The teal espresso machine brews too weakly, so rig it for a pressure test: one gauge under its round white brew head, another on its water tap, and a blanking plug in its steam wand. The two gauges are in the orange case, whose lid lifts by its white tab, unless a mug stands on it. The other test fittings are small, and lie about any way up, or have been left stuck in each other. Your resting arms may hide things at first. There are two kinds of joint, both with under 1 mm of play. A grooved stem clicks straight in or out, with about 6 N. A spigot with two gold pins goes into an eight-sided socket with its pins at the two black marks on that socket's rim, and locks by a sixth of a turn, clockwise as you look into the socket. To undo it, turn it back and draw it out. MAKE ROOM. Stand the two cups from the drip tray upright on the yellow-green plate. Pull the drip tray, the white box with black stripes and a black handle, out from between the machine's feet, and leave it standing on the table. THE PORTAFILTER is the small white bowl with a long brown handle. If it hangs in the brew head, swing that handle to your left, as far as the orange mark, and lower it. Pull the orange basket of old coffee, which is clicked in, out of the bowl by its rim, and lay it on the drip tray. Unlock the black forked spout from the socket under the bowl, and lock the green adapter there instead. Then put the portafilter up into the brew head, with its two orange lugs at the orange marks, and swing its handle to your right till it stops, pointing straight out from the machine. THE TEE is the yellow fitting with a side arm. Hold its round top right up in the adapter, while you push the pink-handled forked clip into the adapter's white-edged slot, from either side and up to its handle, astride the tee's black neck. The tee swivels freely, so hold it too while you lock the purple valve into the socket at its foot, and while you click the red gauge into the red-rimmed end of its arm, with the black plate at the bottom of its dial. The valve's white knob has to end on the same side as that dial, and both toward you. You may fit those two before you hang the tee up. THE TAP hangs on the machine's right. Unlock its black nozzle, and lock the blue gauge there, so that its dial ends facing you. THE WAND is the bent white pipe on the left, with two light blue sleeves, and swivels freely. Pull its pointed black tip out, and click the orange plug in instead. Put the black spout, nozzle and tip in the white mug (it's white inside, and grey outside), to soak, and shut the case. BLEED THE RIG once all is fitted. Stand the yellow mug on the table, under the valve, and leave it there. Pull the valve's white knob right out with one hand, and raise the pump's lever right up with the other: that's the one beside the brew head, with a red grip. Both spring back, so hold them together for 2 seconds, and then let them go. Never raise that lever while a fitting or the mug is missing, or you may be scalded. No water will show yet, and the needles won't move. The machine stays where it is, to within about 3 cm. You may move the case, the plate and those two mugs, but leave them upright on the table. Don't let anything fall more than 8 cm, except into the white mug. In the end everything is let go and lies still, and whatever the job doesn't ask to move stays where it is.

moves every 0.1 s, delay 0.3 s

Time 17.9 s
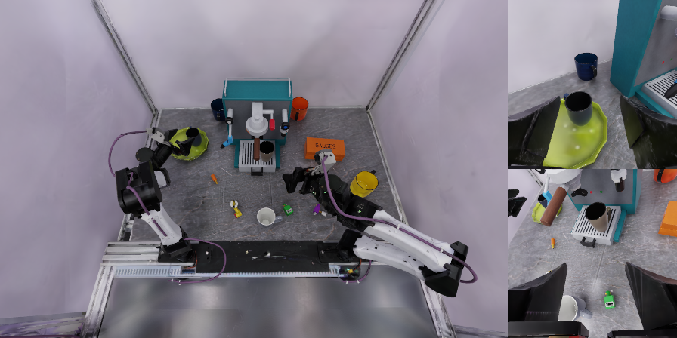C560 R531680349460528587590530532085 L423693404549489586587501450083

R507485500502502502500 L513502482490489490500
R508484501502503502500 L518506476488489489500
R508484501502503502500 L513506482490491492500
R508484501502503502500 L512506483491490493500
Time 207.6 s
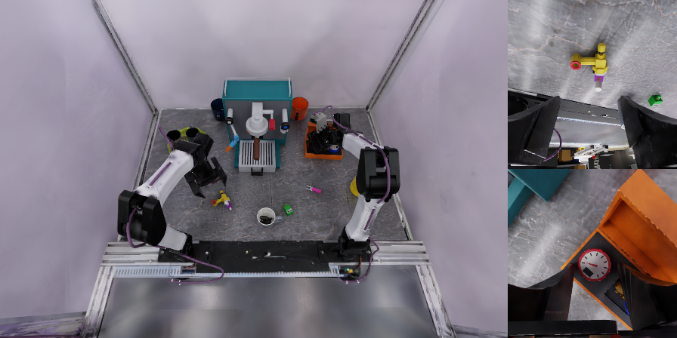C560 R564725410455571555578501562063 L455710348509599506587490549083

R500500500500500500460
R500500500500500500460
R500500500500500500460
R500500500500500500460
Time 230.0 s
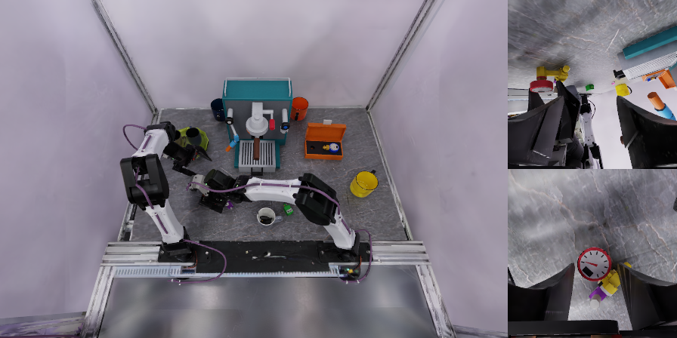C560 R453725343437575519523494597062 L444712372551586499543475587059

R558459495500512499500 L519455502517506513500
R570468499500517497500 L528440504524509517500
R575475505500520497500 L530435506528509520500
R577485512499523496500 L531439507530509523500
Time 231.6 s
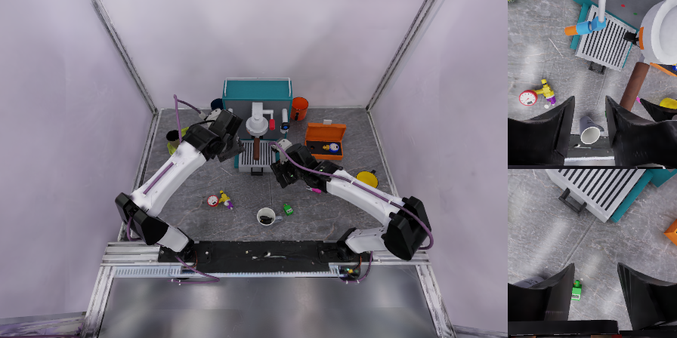C560 R526703363462572558581495559062 L478675369506578563592471527041

R547518550499509498500 L525483518533504515500
R543519555499508498500 L524485517532504513500
R540514561501508499500 L524484515531504511500
R536511567503508500500 L524485514530504509500
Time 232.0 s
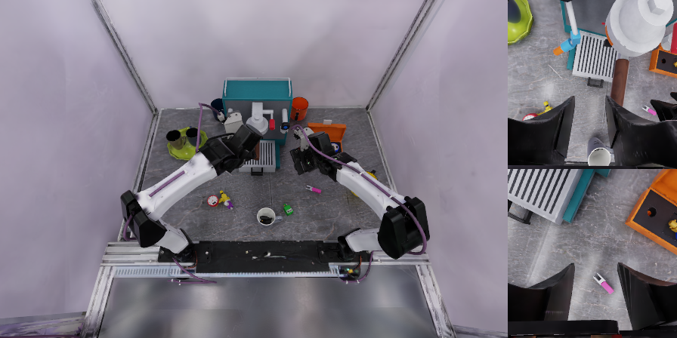C560 R546706375475574562590495543062 L486675370501561579598484511041

R535512569504508500500 L530488511529505507500
R522508550504504500500 L529488510522505502500
R509504531503500499500 L528488508515504497500
R499498515503497499500 L528490506508505493500
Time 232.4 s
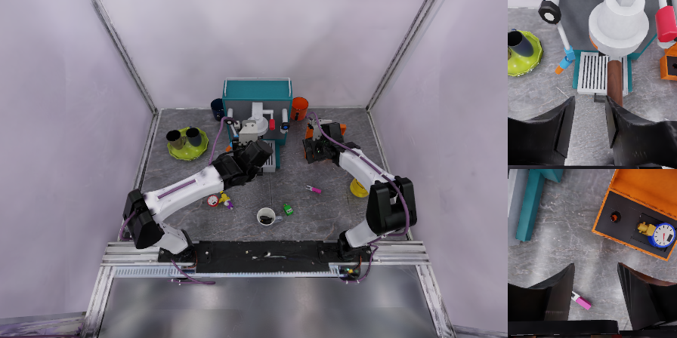C560 R560713391484576563595495530062 L489677372496541591600503503040

R495494512503496500500 L526494504505505492500
R495495512503497500500 L522497502504505494500
R495495511503497500500 L521499501503504494500
R497497510 L518501500502504495500
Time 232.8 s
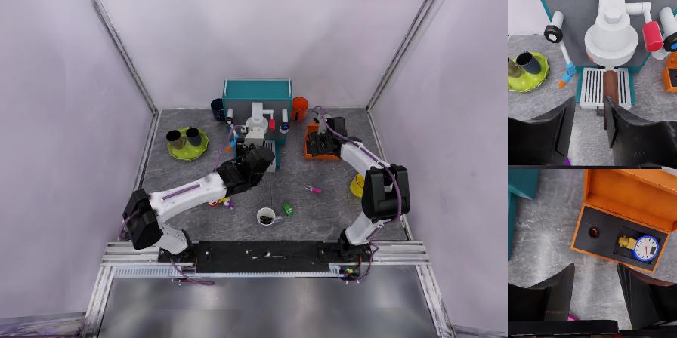C560 R566716398487576564597495525062 L490674374495528596600507503040

R497502505 L508500501501501497500
R498505501 L499497503
R499503499 L496495502502498499500
L495496502
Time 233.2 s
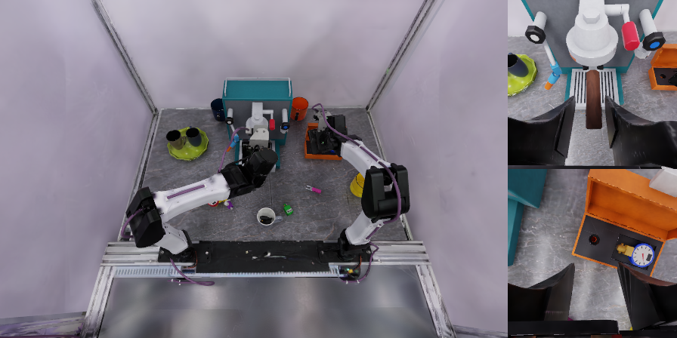C560 R565713401485573566596495527062 L497675373502527596600503497040

L495497501
L495498501
L495498500
L496498500
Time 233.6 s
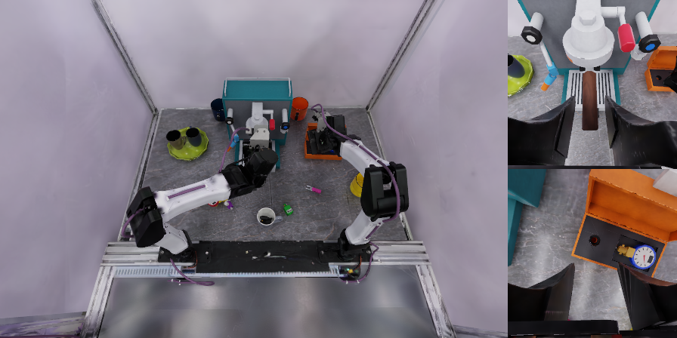C560 R565715401485574566596495528062 L498675374503526596600501496040

L496498499
L496498499
L497498499
L497498500
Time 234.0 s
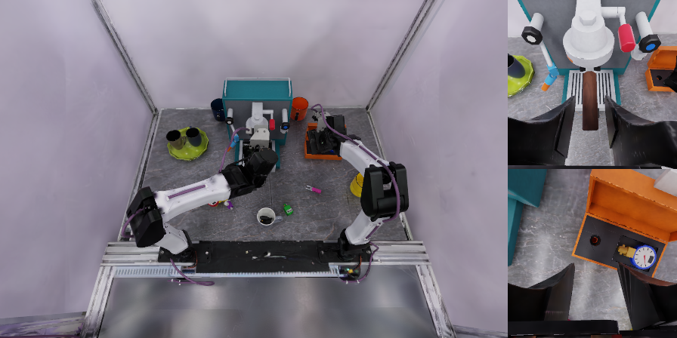C560 R565715401485574566596495528062 L497674374503526597600501496040

L498498500
L499498499
hold
hold
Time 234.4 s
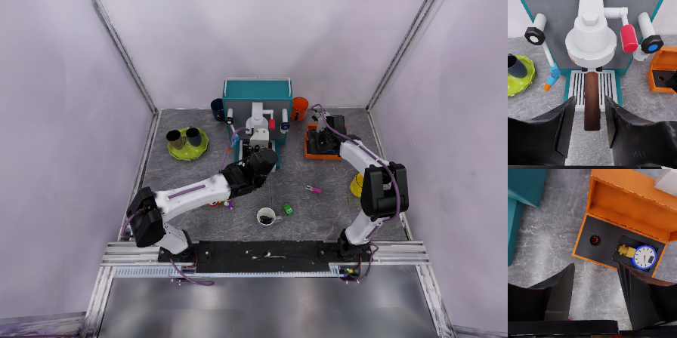C560 R565715401485574566596495528062 L497674374502526597600502498040

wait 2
L501506507498499499500
L502510512498498499500
L503513516497497498500
L505515517497498498500
L508513516498499497500
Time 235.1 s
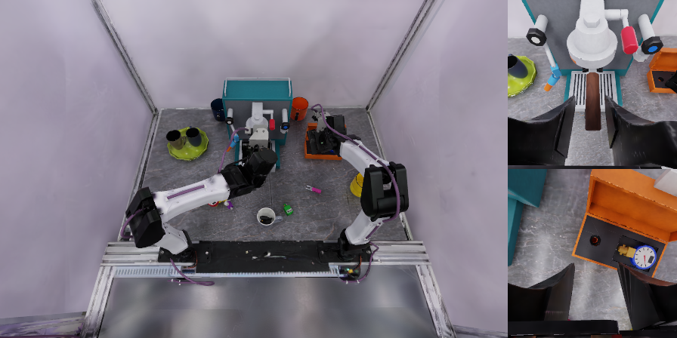C560 R565714401485574566596495528062 L496674374501525597600502498040

L508511514498500497500
L510509513499501496500
L511507513500502495500
L511507513500502495500
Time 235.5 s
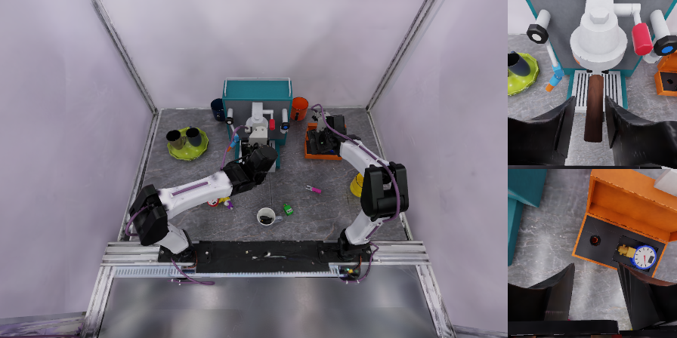C560 R565714401485574566596495528062 L495677377497527596600503502040

L511507512500502496500
L511507510500502497500
L511507507499503497500
L510506506499503497500
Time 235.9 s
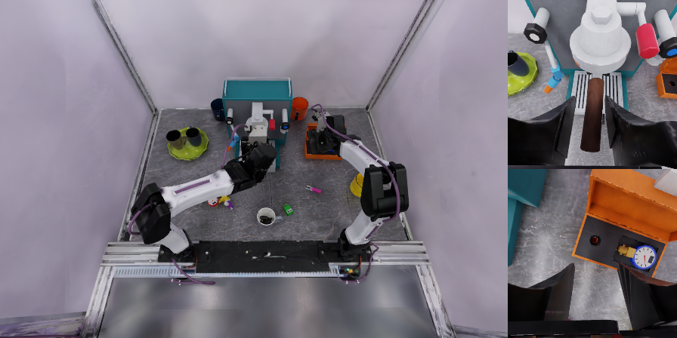C560 R565714401485574566596495528062 L495679379497527596600502503040

L509505506500503497500
L509505506500502497500
L508504505
L506504503
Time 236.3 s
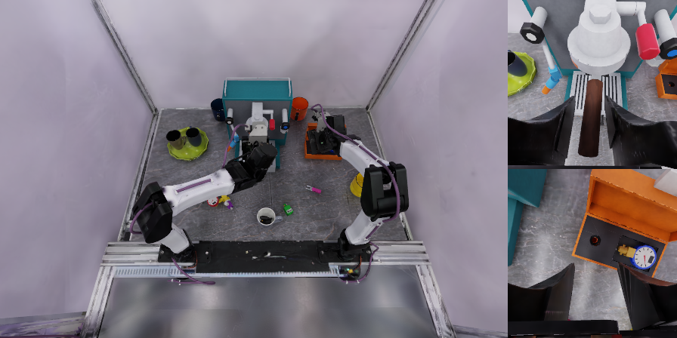C560 R565714401485574566596495528062 L495679380497528596600502502040

L503501501
hold
L500498500
L499498500
